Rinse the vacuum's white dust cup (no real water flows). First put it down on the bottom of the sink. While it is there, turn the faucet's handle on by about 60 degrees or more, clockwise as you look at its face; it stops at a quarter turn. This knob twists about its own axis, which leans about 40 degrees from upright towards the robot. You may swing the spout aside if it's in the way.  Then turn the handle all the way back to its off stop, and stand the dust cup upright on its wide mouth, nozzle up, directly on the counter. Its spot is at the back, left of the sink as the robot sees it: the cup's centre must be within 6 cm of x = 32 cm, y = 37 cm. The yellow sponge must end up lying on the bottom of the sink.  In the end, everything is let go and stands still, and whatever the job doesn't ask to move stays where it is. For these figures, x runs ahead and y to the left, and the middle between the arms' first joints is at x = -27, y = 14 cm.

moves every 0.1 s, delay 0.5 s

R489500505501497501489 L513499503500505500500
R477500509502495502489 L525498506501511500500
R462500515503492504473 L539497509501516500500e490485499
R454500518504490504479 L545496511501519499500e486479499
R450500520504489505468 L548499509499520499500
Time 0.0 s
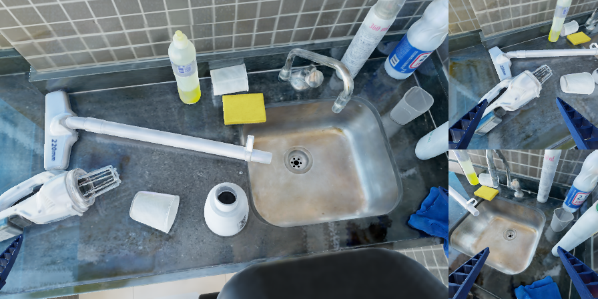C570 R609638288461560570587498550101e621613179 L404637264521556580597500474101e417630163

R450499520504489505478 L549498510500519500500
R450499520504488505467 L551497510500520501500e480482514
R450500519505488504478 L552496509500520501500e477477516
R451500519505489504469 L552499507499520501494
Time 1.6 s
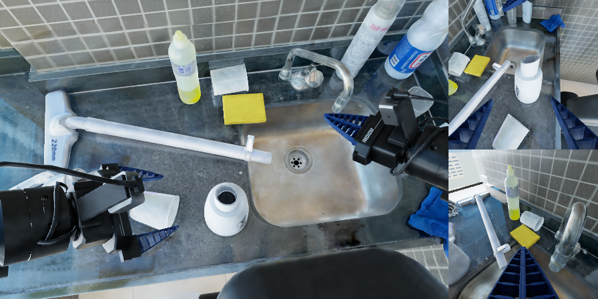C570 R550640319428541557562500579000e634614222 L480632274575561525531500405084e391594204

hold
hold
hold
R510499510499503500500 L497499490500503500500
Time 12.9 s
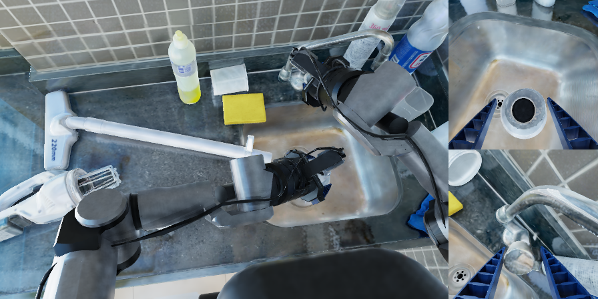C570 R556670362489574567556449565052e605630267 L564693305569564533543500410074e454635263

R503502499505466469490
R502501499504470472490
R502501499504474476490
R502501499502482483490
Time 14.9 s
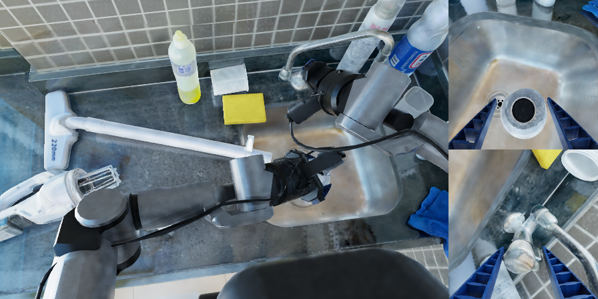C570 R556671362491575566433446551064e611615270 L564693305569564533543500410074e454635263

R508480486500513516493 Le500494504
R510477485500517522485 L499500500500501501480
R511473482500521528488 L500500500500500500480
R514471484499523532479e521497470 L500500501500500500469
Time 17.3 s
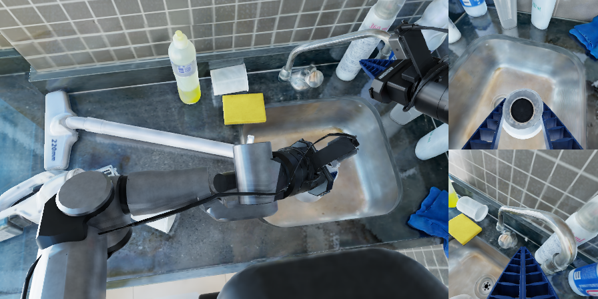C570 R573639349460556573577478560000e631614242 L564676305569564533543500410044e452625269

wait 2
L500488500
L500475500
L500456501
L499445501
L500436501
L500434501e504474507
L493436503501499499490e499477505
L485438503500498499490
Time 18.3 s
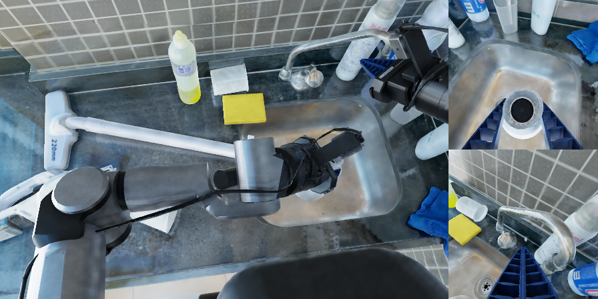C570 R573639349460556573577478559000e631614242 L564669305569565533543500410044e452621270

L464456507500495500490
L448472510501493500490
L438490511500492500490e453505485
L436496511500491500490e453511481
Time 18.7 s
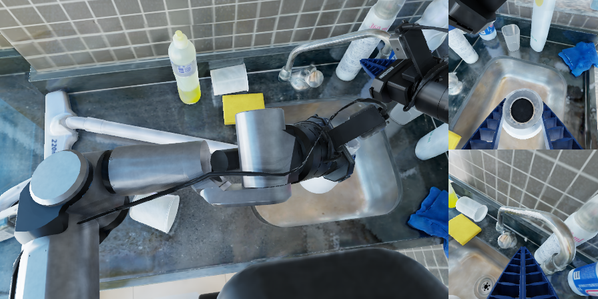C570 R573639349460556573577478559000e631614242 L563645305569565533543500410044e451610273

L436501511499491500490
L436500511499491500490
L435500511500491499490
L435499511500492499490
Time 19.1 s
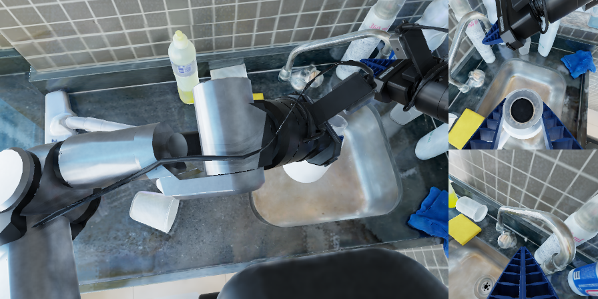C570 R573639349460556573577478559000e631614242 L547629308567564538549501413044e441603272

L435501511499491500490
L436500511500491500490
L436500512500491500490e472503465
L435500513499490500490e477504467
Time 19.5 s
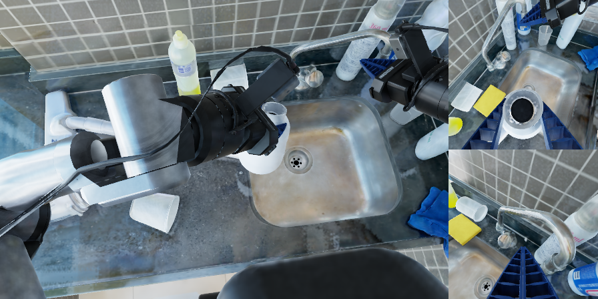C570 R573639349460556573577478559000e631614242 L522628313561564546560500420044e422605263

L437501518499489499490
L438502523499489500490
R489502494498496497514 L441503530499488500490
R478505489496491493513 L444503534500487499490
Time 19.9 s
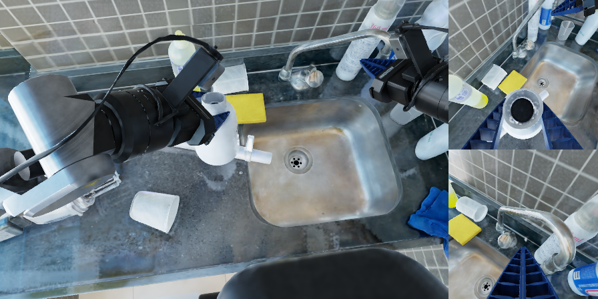C570 R573639349460556573577478559000e631614242 L496627318556564553568501427044e407604250

R462508482493484487535 L449504540500486499490
R452511478491480484527 L452505545500486500490e509507515
R446516483490476481540 L459510544500487500490e513511520
R444522489489474480529 L462516542499488499490
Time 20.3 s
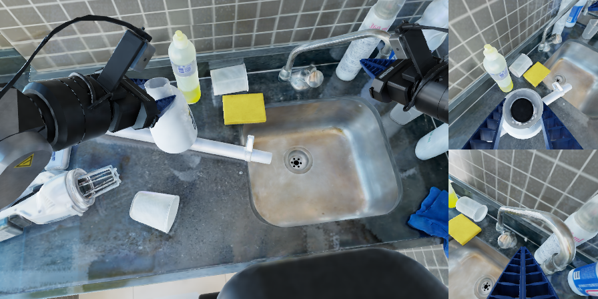C570 R573639349460556572577478560001e630613243 L471627327548564560578500437044e400604240

R446530500489474480537 L478529526499493500490
R451536509489475480524 L492537510
R458541514490478482527 L499534500
R461541515491480484516e432489536 L499524499
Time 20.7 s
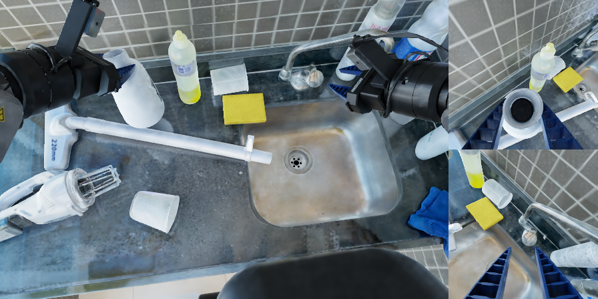C570 R558645342458572555556473579041e625610254 L451629344535564568589500454044e401606242

R470536512493486488512e445487524 L500516500
R478529511496492492505 L500516499
R486521507498496496500 L499510499
R491515504499498498500 L500504499
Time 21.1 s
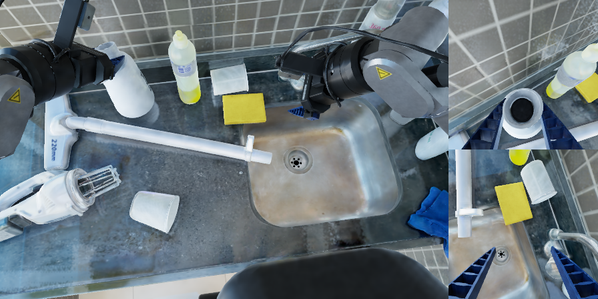C570 R539659342467590527516478596085e604611276 L444640353529564571592500461044e405611245

R497506503e493494502 L500501500500500500536
R499502501e499493502 L500501500500500499536
R502499502 L500501500500500500529
L500502499500500500510
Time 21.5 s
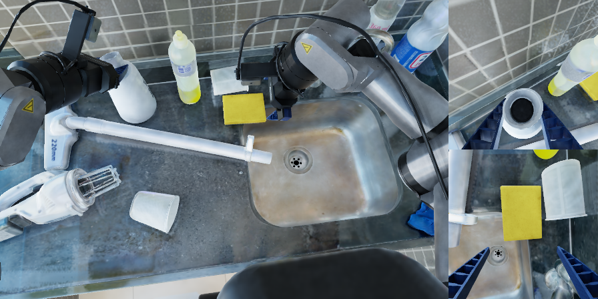C570 R527673347477596513496486599100e583608286 L443646353529564571592500462044e405614244

L500502499
hold
hold
hold
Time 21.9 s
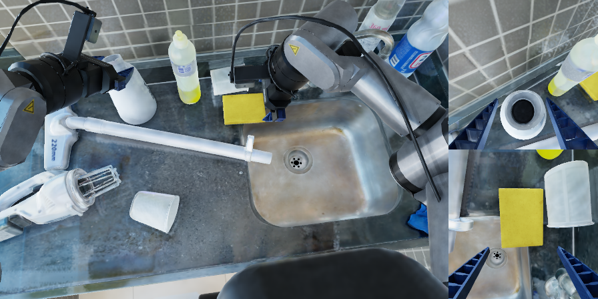C570 R525676347477597512494486599100e580608287 L444646353530564571592500461074e405614244

hold
hold
hold
hold
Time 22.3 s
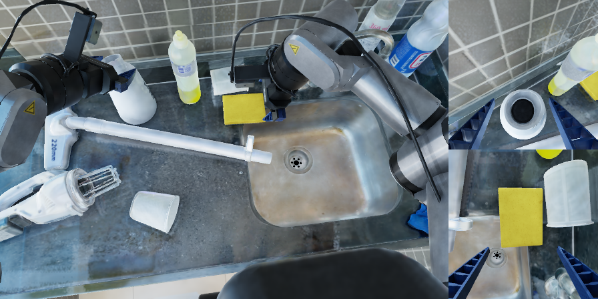C570 R526676348478597512494486599100e580608287 L444647353530564571592500461079e405614244

R499509500 L497492494
R497518500 L495485487
R496527499 L491474479
R495528500500500499500 L489468473
R496524500 L484466469501498500500
R496520500 L482469466502497500500
R498515500e492500501 L480475462504497499500
R498513500e493499501 L478478460505496499500e486486448
R501506501 L478484462504495499500e491490451
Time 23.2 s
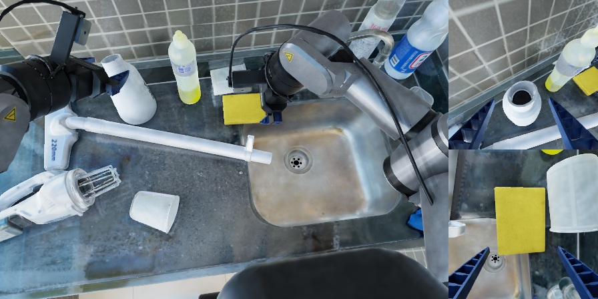C570 R524683348477597513494486599100e578610287 L441639347530564571592500461079e401610238

L480484466504496499500
R499500499500500500484 L485490475502497499500
R499500500500500500484 L489493483501498499500
R499500500500500500475 L495497491
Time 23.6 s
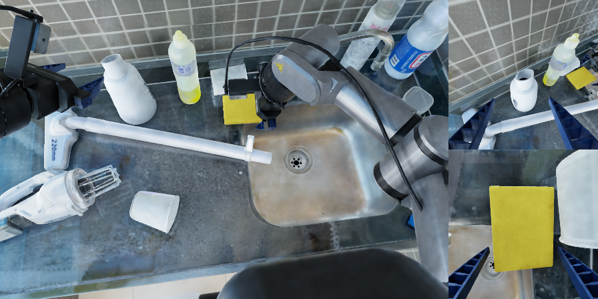C570 R523690349478597513494486599100e575613287 L434627333528560575594500465079e393602224

R499500500500500500484 L498499497
R499500500500500500490
hold
hold
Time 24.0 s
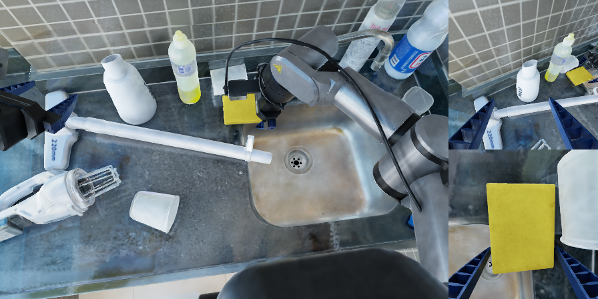C570 R523691349478597513494486599091e574613287 L427621321526556579595500469079e391601208

hold
R500500500500500500484
hold
hold
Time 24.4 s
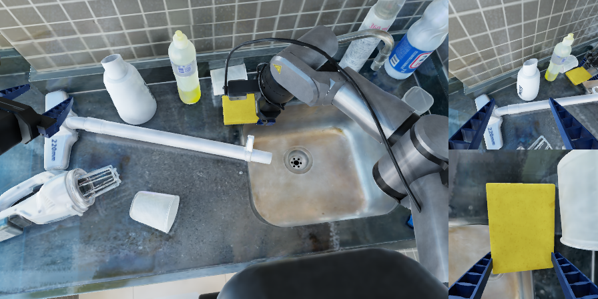C570 R523691349478597513494486599074e574613287 L426620320526556579595499469079e391602207

hold
hold
R503490499
R505481498
R506470498
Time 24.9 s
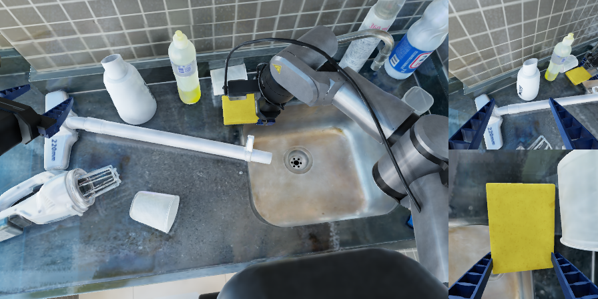C570 R523691349478597513494486599074e574612287 L426620319526556579595499469079e391602207

R506465497
R505471498
R503479499
R502490499e503488501
R500495500e501491501
hold
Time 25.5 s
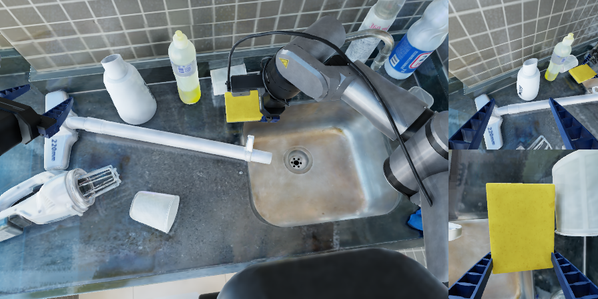C570 R525683348479597512494486599074e578609287 L426620319526556579595499469079e391602207

hold
hold
hold
R510498492499500499490
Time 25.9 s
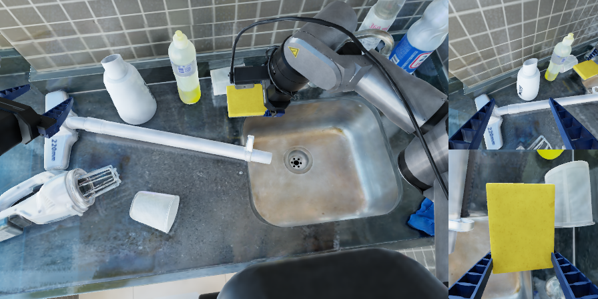C570 R526676347478597513494486599074e581605287 L426620319526556579595499469079e391602207

R519496483498499499490
R533495472496498499490
R542493464495498500490
R550496461495498500490
R551500460495498499490e550485475
R552507460495498499490e546484472
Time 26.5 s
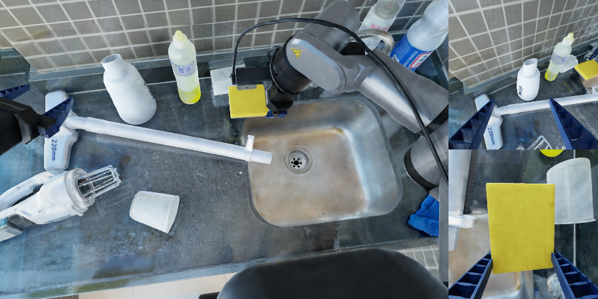C570 R528675345479597512494486599074e585603286 L426620319526556579595499469079e391602207

R553511461496498499490
R549525464496499499490
R543535468496499499490
R527551478496500499490
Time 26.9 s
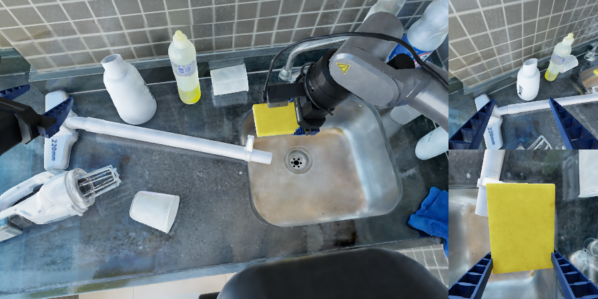C570 R544673331478597505491493599074e602600279 L426620319526556579595499469079e391602207

R513561488
R504567494
R502567495
R501566496e486544500
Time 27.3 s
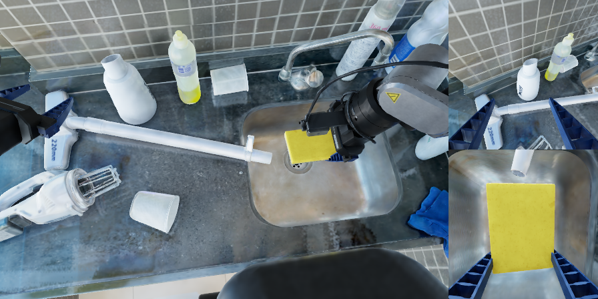C570 R563679316479598500488498599074e617597268 L426620319526556579595499469079e391602207

R501565496e484546497
R500553496
R501542497
R501528499
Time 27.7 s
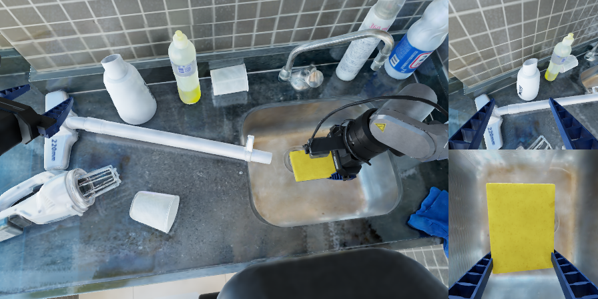C570 R568703313479598498488499599074e618606266 L426620319526556579595499469079e391602207

R500520498
R500515499
R501515499
R501509499
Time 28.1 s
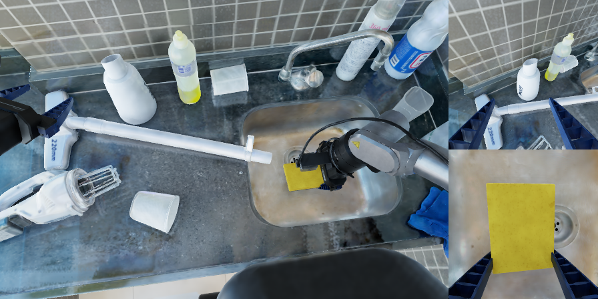C570 R568726312479598497488500599074e612621266 L426620319526556579595499469079e391602207

R500504499
hold
hold
R499501500501499500528
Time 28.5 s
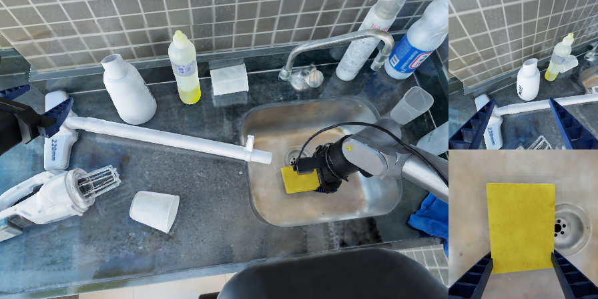C570 R568733312480598497488500599074e608626267 L426620319526556579595499469079e391602207

R498502500501499501528
R499490499500499501521
R500478500500500500505
R500461503
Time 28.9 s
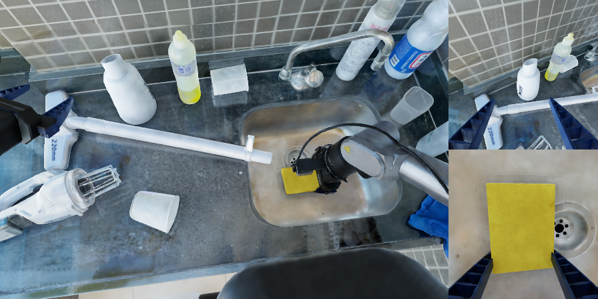C570 R568735312480598497488501599074e608627267 L426620319526556579595499469079e391602207

R500450502
R500442503
R499440503
R500439502501501501500e518473491
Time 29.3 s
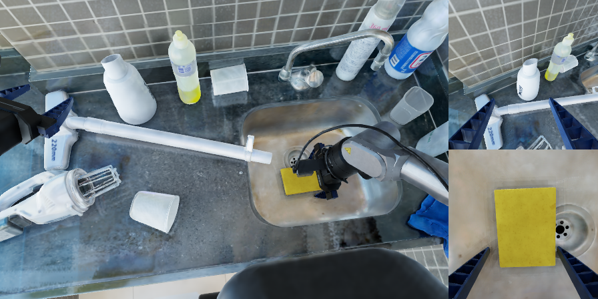C570 R568733311479598497487500599100e609625266 L426620319526556579595499469079e391602207

R502439501502503502500e518474488
R505440497502508505500
R508441494502511506500
R512444492503514507500
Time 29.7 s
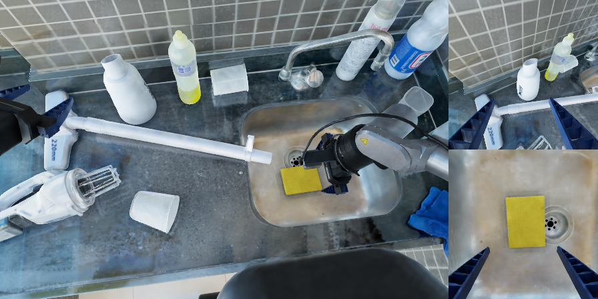C570 R568713311479598497488501599100e616614265 L426620319526556579595499469079e391602207

R513446491503516508500
R515452490502515507500
R514456491502514506500
R511469493502511504500
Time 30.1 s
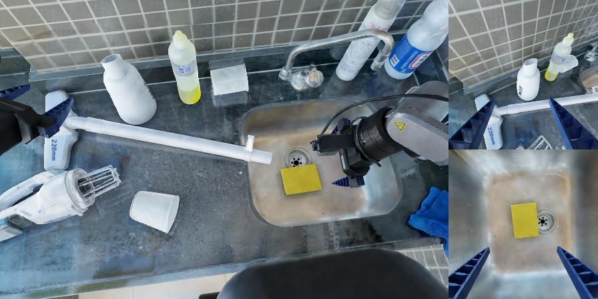C570 R569689310474597500496499600100e624602259 L426620319526556579595499469079e391602207

R508479495502507502500
R504491497500503501500
R502497499
hold
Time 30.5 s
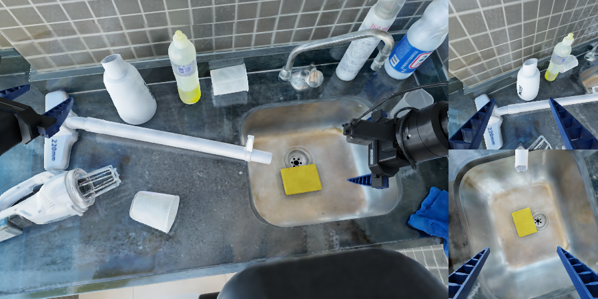C570 R573668306464593509517497598100e631585247 L426620319526556579595499469079e391602207

hold
hold
hold
hold
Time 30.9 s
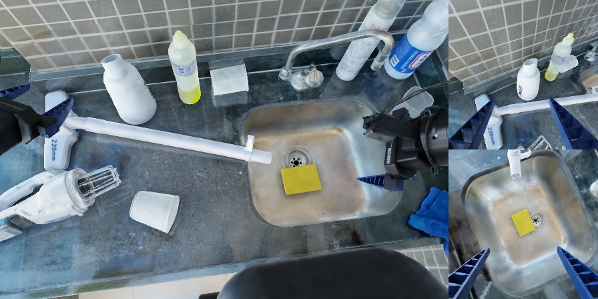C570 R576661304462592514526496596100e631575240 L426620319526556579595499469079e391602207

hold
hold
hold
hold
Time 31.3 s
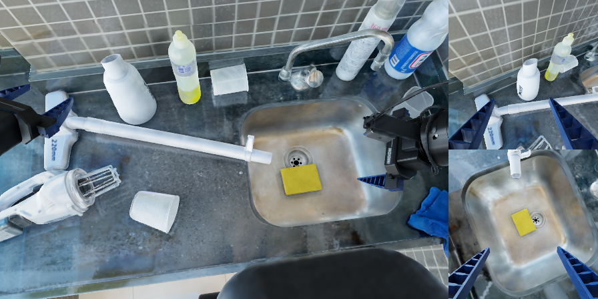C570 R576661304462592514526496596100e631575240 L426620319526556579595499469079e391602207

hold
hold
hold
hold
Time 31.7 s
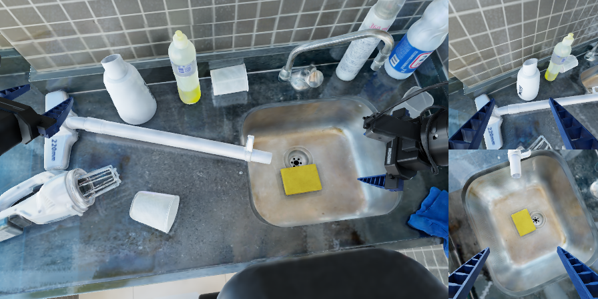C570 R576661304462592514526496596100e631575240 L426620319526556579595499469079e391602207

done
